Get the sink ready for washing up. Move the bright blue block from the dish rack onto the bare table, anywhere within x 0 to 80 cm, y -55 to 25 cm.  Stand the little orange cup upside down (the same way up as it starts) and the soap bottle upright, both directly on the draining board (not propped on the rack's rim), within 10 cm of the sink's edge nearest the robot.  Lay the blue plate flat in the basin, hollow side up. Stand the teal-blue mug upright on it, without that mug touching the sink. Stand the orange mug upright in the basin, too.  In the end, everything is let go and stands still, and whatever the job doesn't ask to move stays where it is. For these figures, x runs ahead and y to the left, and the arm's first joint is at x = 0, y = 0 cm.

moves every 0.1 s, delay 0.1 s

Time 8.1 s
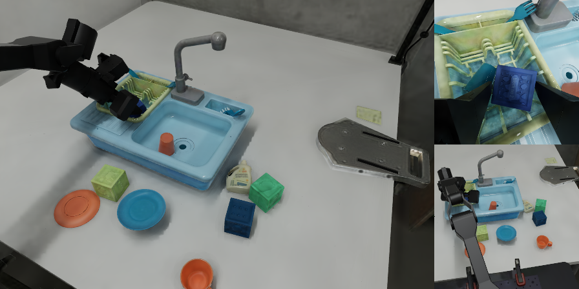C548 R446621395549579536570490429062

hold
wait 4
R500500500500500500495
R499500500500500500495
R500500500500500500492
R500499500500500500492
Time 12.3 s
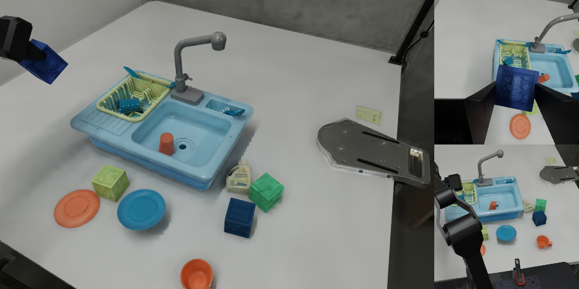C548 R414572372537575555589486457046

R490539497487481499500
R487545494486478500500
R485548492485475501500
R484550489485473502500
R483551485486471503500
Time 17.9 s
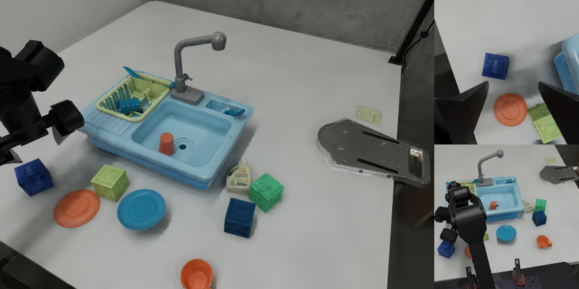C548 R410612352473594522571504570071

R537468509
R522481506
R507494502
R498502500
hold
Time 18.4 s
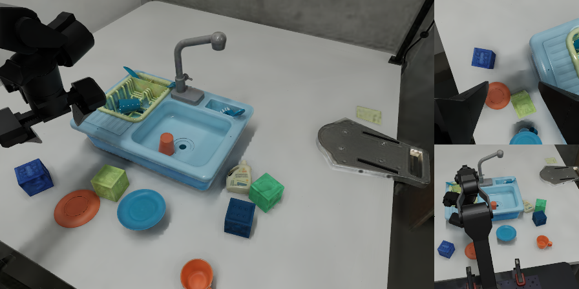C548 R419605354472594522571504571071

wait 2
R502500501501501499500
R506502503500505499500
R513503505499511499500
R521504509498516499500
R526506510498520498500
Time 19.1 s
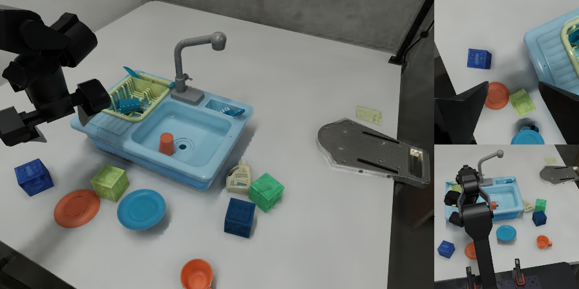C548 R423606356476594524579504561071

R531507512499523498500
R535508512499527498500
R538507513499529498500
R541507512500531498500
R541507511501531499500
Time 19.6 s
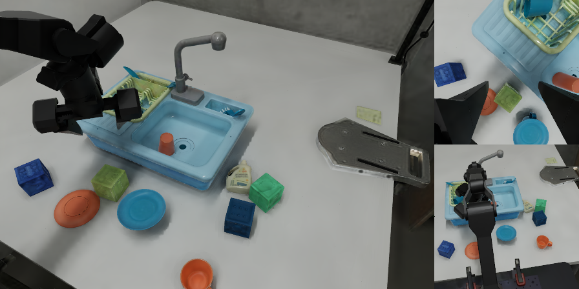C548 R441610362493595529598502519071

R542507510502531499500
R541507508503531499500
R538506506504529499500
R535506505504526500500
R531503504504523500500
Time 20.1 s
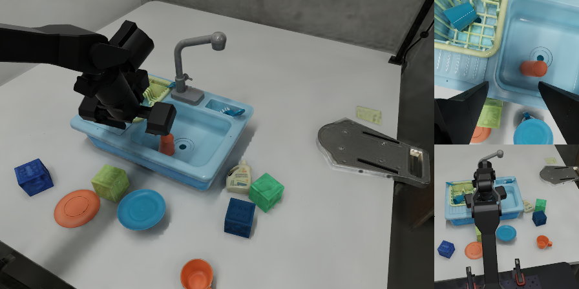C548 R460614366510594532595501467071

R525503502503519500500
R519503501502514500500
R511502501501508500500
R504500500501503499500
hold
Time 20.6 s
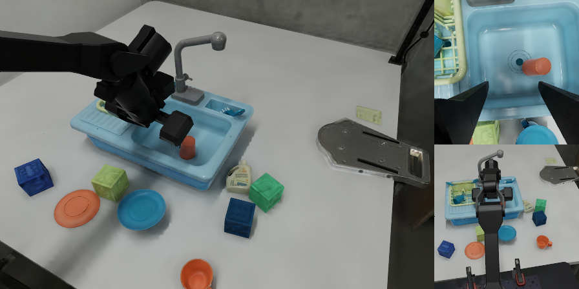C548 R468615366517593532586502448071

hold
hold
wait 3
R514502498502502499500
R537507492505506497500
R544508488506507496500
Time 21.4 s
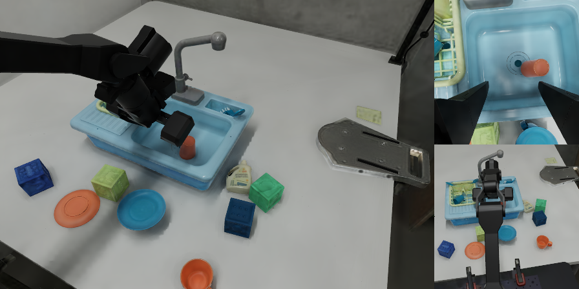C548 R474616365521591535584502446071

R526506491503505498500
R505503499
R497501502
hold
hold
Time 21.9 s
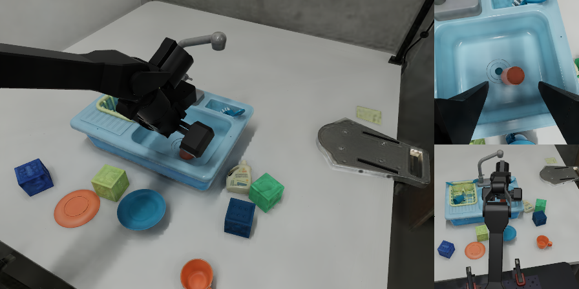C548 R480618363524590536582502443071

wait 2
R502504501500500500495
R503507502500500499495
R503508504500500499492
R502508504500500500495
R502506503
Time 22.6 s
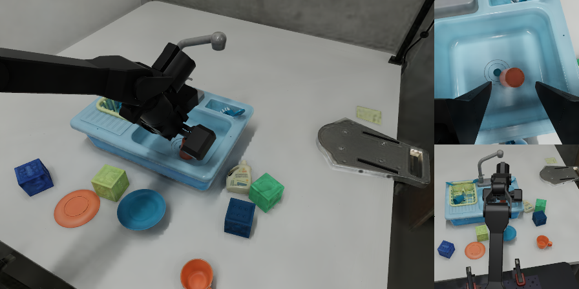C548 R481621364524590537582502442056

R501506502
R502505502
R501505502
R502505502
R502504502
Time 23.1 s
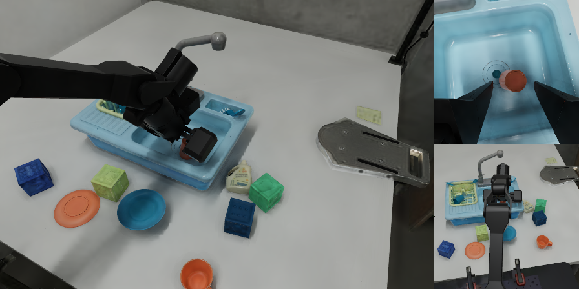C548 R482623365524590536582502442059

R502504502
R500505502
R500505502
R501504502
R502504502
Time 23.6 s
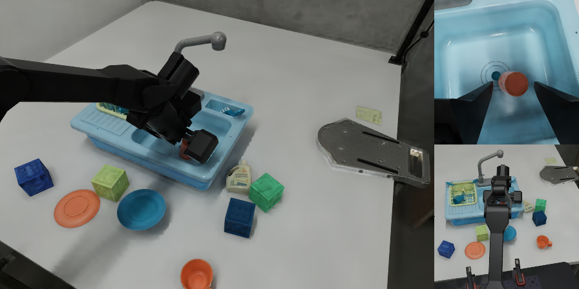C548 R483625366524590536582502442059

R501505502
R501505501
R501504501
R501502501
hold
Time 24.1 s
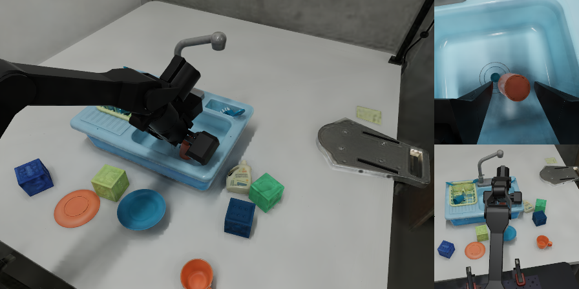C548 R483627367524590537582502442059

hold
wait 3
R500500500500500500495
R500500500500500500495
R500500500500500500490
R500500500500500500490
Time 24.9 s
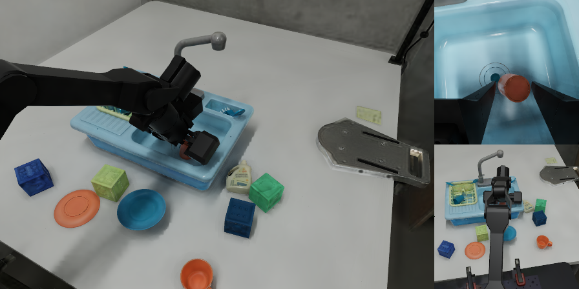C548 R483627367524590537582502442050

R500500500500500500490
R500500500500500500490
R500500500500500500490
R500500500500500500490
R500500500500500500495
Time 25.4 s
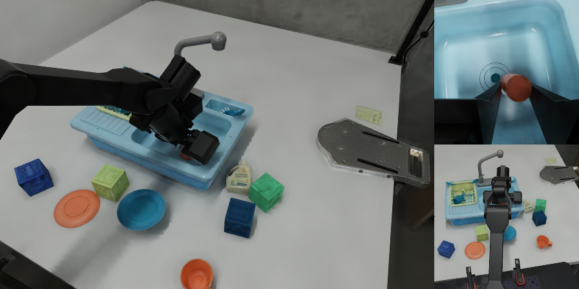C548 R483627367524590537582502442033

R500500500500500500490
R500500500500500500495
R500501500500500500495
R500478500500500500495
R499455499500500500505
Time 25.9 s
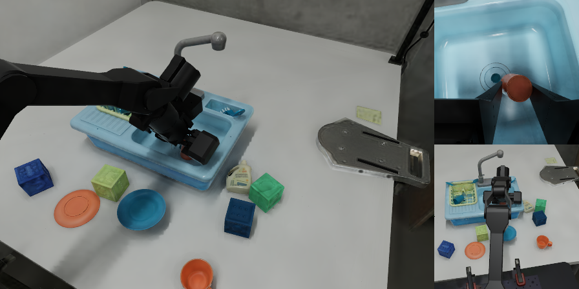C548 R483626367524590536582502442032

R485452504
R470461509
R460471510
R460471509
R479480505
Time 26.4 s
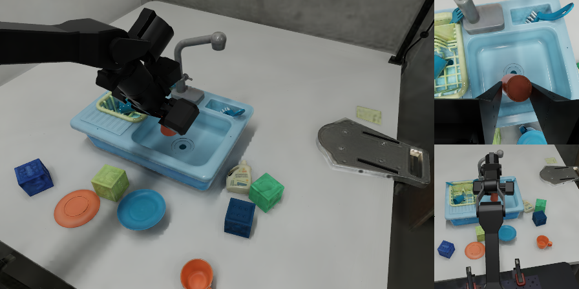C548 R469605370524590537582501443032

R493494501
hold
hold
hold
hold
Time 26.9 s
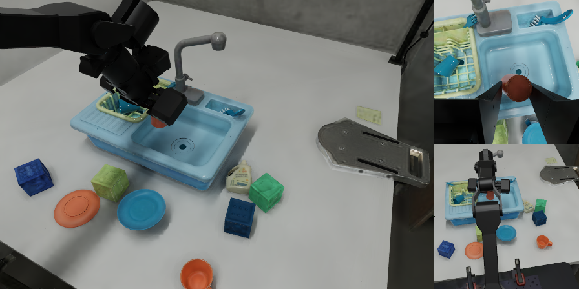C548 R468604371524590536581502442032

hold
R488501505500496500500
R455502518500487500500
R417504529500477500500
R395506530500472500500
R400506520500474501500
R433503510500482501500
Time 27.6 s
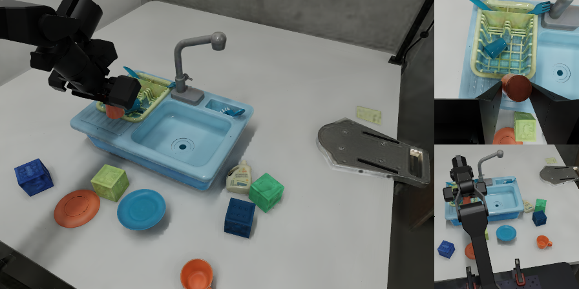C548 R430606381510590542597502474032

R473501503500492500500
R496500500
hold
hold
hold
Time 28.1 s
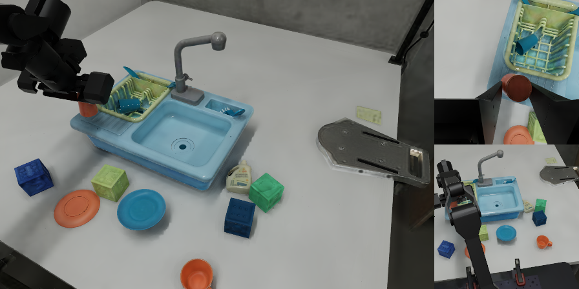C548 R424606382507590543598502481032

hold
R500501500
R500504500
R500504500
R500506500
R501506499
R501505499
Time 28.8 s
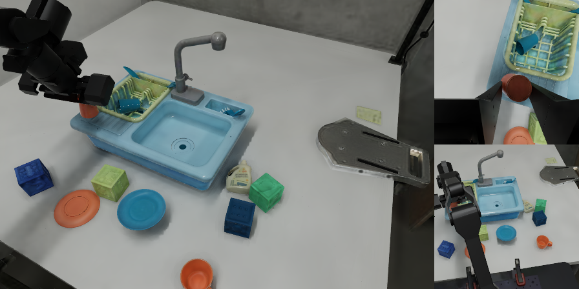C548 R424607382507590543598502481032

R500506499
R500505500
R500506500
R500506500
R500506499
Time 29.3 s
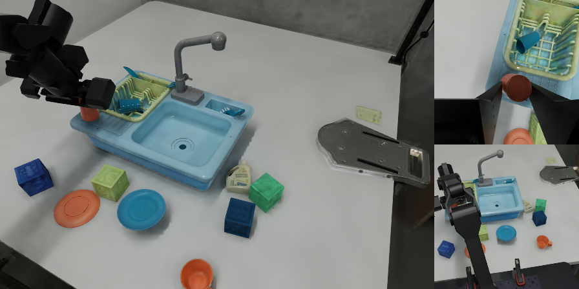C548 R424610382507590543598502481032

R500506499
R500506499
R500505500
R500505500
R500506500
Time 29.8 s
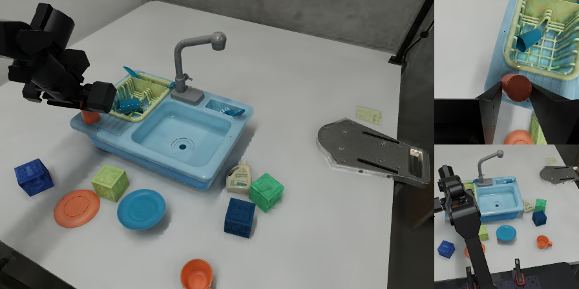C548 R424612382507590544598502481032

R501506499
R500500500
R500500500
R500502500
R500502500
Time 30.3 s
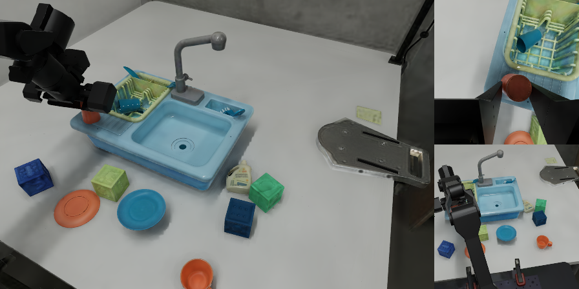C548 R424612382507590544598502481032

R500502500
R500502500500500500520
R500502499500500500520
R500501499500500500512
hold
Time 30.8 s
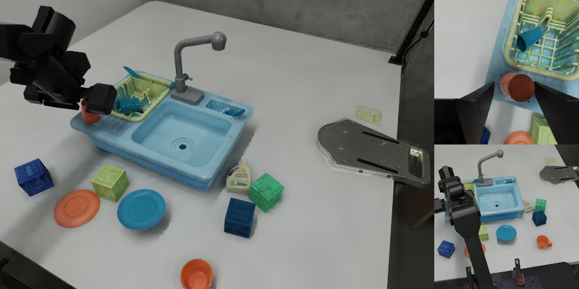C548 R424613381507590543598502481051

hold
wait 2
R499478495
R497457490
R505455478
R514465469
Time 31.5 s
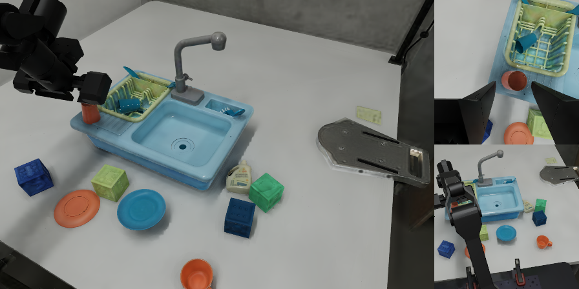C548 R423599378507589544598502481051

R511485478
R504495492
hold
hold
hold
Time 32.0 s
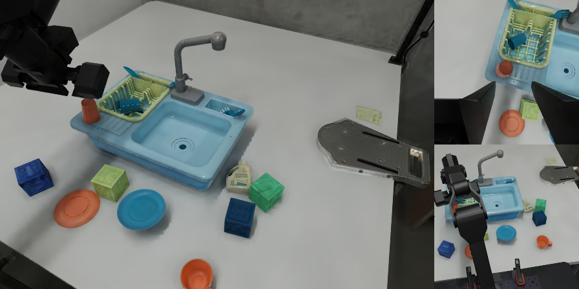C548 R427595372507590544598501481051

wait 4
R500501500
R504504499501499498500
R506508498501497496500
R510512497501495495500
R513514496502493493500
R516517494503492491500
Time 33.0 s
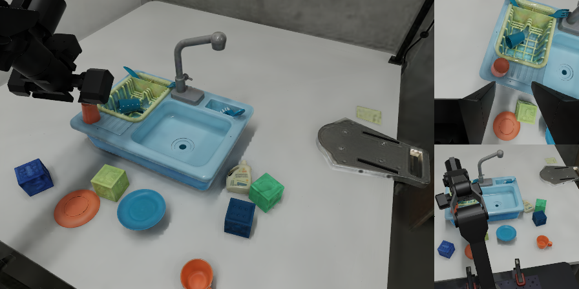C548 R430600371509588546599496487051

R518519491503492490500
R519520488502491488500
R520521484502490486500
R520522481502490485500
R520521477502490485500
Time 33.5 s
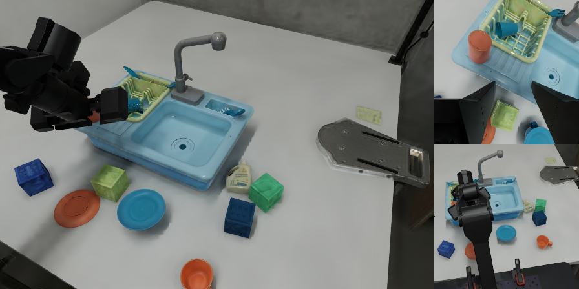C548 R439610364519583552597476503051

R519520474501489484500
R518519470500489483500
R516516468500490482500
R513514466500491481500
R511512463499491481500
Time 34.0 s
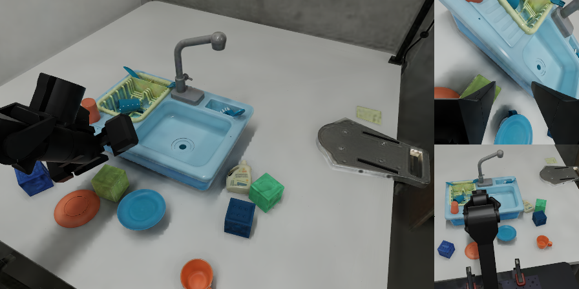C548 R448619349532575558584449520051

R509508462498491482500
R506505462497492483500
R504503463496493483500
R502501464496494483500
R501499466496494484500
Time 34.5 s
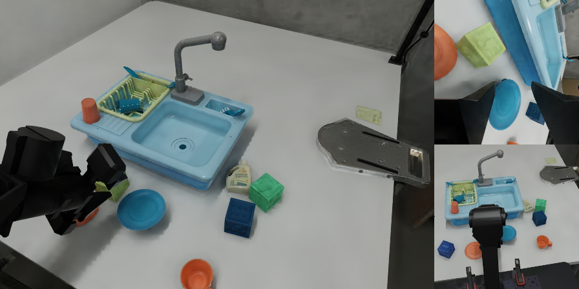C548 R450621330545566560561428533051

R500497469497495486500
R499496472497496488500
R498495476497497490500
R498495481497498492500
R499497486498498494500
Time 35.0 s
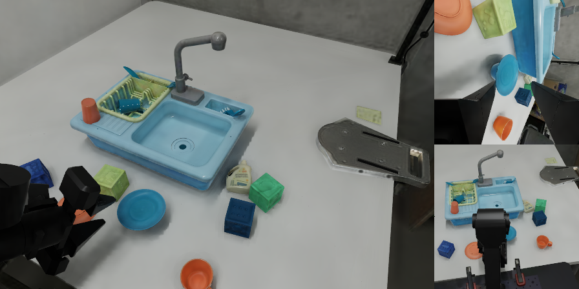C548 R450619318552560561545420540051

R500498492499499496500
R500499497
hold
hold
hold
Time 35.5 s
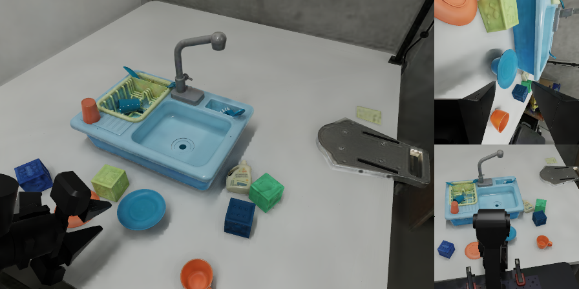C548 R450618315554558561540419542051

hold
R503504502500500500495
R507507504500500500495
R507509505499500501494
R506508504
R506507503
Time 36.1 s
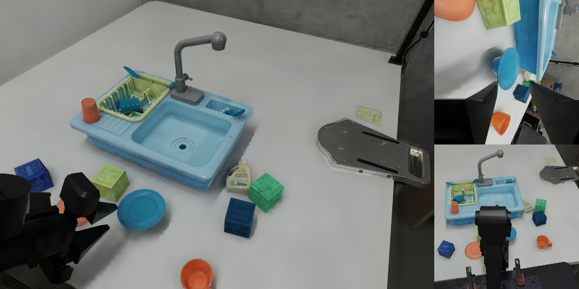C548 R452621316554559560541419542042

R505507503500501500500
R503504503
R501504503
R503504502
R502506502
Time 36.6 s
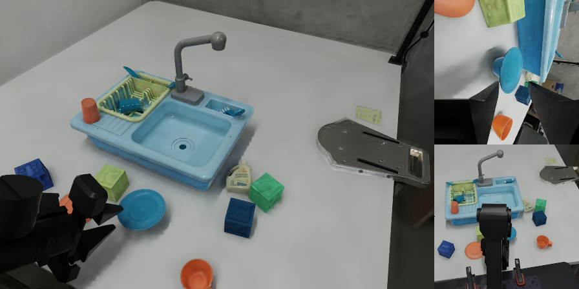C548 R454624318555559559541419542041

R502505502
R502504502
R502504502
R502504502
R501504502
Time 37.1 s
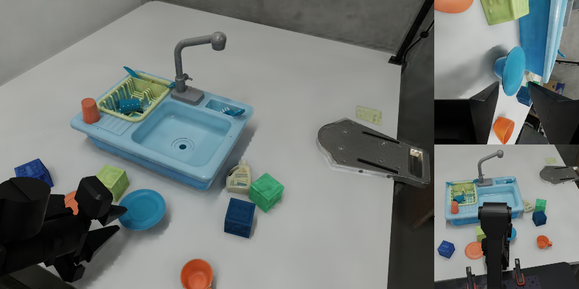C548 R455626318555559559541419542041

R502504502
R502504502
R501504502
R501504502
R502504503
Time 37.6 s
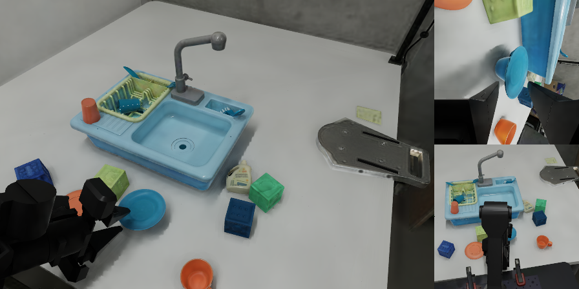C548 R455629319555559559542419542041

R501504502
R501502502
hold
hold
hold
